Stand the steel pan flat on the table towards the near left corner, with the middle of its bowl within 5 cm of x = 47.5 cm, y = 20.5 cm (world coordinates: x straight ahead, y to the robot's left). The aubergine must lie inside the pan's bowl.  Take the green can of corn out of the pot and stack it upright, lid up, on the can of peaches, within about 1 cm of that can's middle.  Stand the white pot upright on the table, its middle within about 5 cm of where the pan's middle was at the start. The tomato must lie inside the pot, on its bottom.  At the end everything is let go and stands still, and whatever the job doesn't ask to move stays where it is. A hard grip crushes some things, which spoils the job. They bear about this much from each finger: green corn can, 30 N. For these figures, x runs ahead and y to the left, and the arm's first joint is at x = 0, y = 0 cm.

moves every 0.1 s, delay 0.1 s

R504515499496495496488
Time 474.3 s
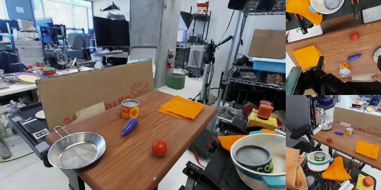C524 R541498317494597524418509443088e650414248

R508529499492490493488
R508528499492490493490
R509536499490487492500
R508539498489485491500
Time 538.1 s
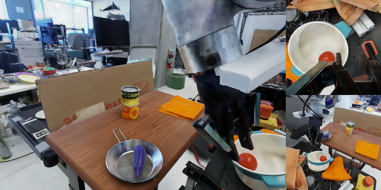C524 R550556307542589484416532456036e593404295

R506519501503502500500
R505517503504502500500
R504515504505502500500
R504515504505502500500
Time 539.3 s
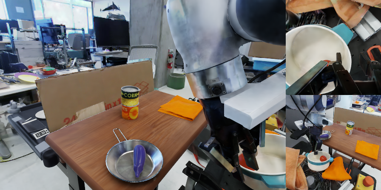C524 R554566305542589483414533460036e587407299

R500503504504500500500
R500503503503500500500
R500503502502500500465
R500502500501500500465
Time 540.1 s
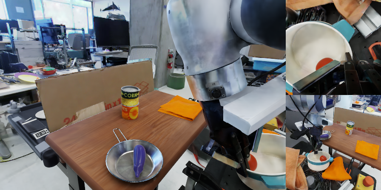C524 R554567307542590486414534461005e586407299

R500499499500500500495
R500499499500500500495
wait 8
R494476503
R487452505
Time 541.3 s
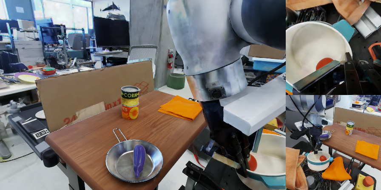C524 R554567307542590486414534461005e587407299

R473449508500500502495
R460454509500499504496
R454465508500499505496
R463478504498499503496
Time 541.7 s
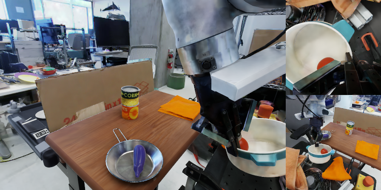C524 R546556310539591489413533463005e593404295

R462486504497499503496
R460489504497499503496
R453491506498499503496
R460494504497500502496
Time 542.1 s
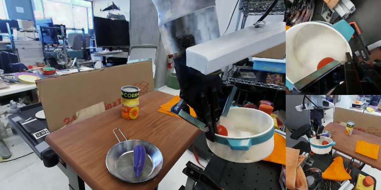C524 R535551312534594491412529463005e593404294

R457495504497500502496
R455497505497500502496
R451496507498500502496
R458497505
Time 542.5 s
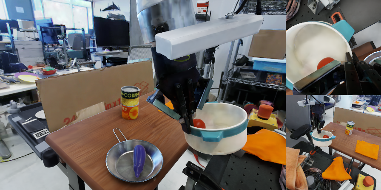C524 R524549315529595492410524462005e589405296

R457498506498501501496
R455499508499501502496
R450499509499501502496
R458500508499500502496
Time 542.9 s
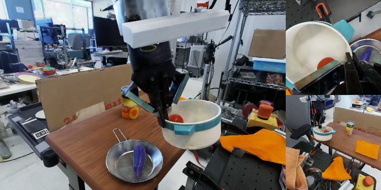C524 R512547316525597492409520463005e585408298

R456501509500500501496
R455502511500500501496
R451502512501500502496
R459503511
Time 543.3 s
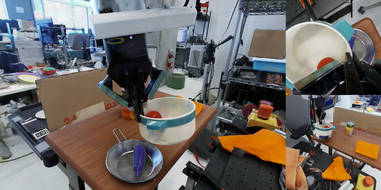C524 R499546318520598493408516463005e580411301

R458505512501500501496
R456506513501500501496
R451506515501500502496
R458506514
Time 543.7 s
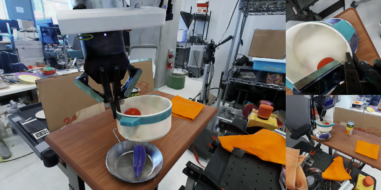C524 R487546320515599494408512463005e575415303

R457509515501500502496
R456511516501501502496
R452513517501501502496
R458512515501501502496
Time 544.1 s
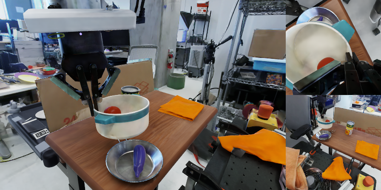C524 R475546323511599495407508463005e569420305

R457517515501500502496
R456521516502500502496
R453524517502500503496
R460522516
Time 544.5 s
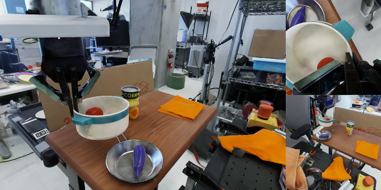C524 R464549325507600496407505463005e563426307

R465530515502501503496
R471534515502501503496
R475536514502501503496
R479535512502501503496
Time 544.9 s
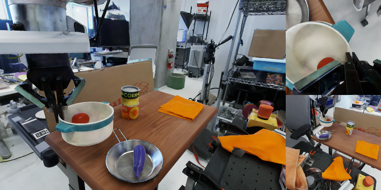C524 R455555327503600497407502463005e557433308

R481530512
R485524511
R489520510
R492518510
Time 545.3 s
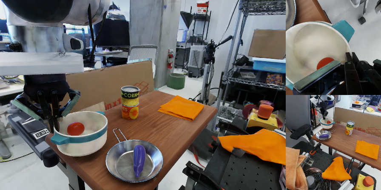C524 R451562327501600498407500463005e553439309

R494517509
R496517509
R496515509
R497515509
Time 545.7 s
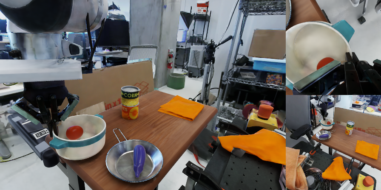C524 R450565328501600498407500463005e552441310

R497516509
R497514509
R497512508
R497510508
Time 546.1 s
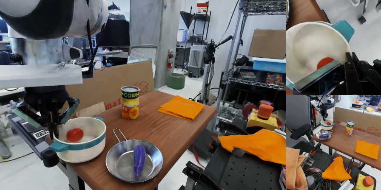C524 R450567328501600498407500463005e551442310

R497508508
R497508509
R498508509
R498508507
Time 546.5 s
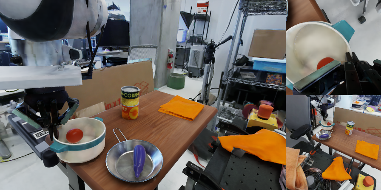C524 R450567328501600498407500463005e551443310

R499506505500500500524
R499503502500500501524
R500503501500500500523
R501501500499500500513
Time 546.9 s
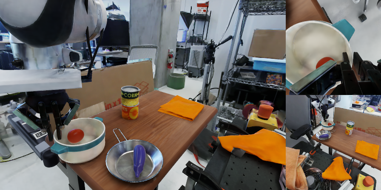C524 R449569330501600499407500464019e550444310

hold
hold
R501498500
R501498499
R501499499
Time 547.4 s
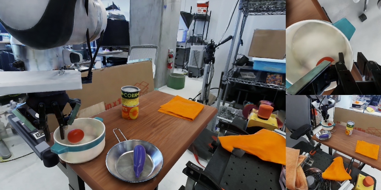C524 R449569330500600499407500464028e550445310

R501499498
R501499497
R501499497
R501499498
R502499499
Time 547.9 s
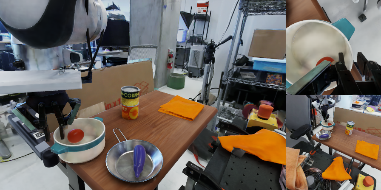C524 R449569330500600499407500464028e550445311

R502499499
R502499499
R502499499
R502500499
R502475499
R502451500
R502427500500499500520
R503413500500499500520
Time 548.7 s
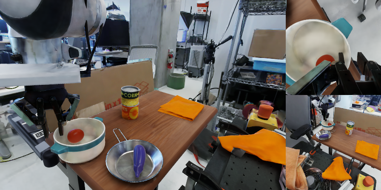C524 R448564330500600499407500464029e552442310

R505433499500500500518
R507460497499500499509
R508487497
R507503497
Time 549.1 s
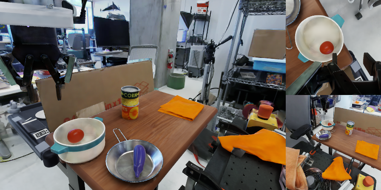C524 R448543331500600499407499464049e557433308

R506507498
R503505498
R501502499
hold
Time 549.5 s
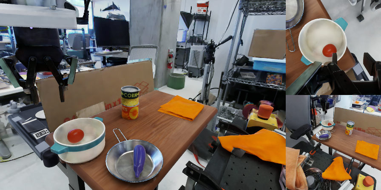C524 R450545330501600498407500464049e557433308

R498499500
R498499501
R498499501
R498499501
R498499501
R498499501
R498499501
hold
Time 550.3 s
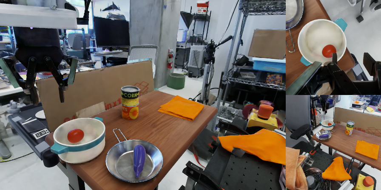C524 R450545330501600498407500464049e557433308

hold
hold
hold
hold
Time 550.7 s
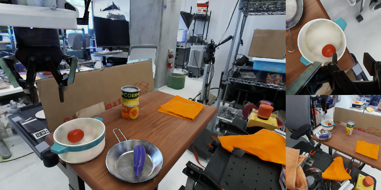C524 R449545330501600498407500464049e557433308

hold
hold
hold
hold
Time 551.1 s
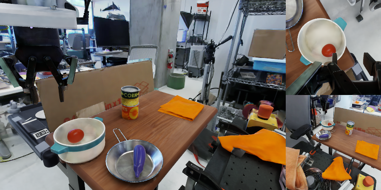C524 R449544330500600498407500464049e557433308

hold
hold
hold
hold
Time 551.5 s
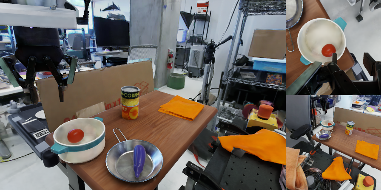C524 R449544330500600498407500464049e557433308

done
